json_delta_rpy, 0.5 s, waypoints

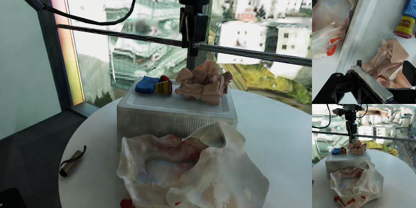R 657 135 327, 4 5 -100, 54 84 6, 65. Camera 198 -225 466, 60 65 -47, 73 -68 0

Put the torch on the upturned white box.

{"arm": {"position": {"x": -193.4, "y": 75.1, "z": -79.7}, "rotation": {"roll": -1.6, "pitch": 0.7, "yaw": 32.0}, "grip": 0.61}}
